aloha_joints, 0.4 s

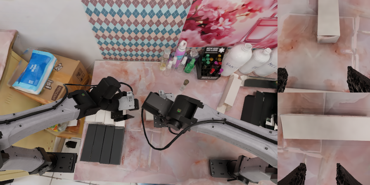R joints 62 105 85 -65 6 57, 187 -91 113, 14 3 -99, 7 -100 -2, 38. L joints -47 98 60 -18 23 30, 232 50 91, 5 -64 -76, -100 -8 0, 72. Camera 63 2 728, 36 2 -93, 3 -100 -1
[-0.821, 1.714, 1.049, -0.310, 0.404, 0.531, 0.76, 1.077, 1.829, 1.490, -1.133, 0.109, 0.995, 0.41]

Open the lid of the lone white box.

[-0.841, 1.761, 1.023, -0.220, 0.423, 0.530, 0.76, 1.070, 1.862, 1.483, -1.126, 0.103, 0.997, 0.40]
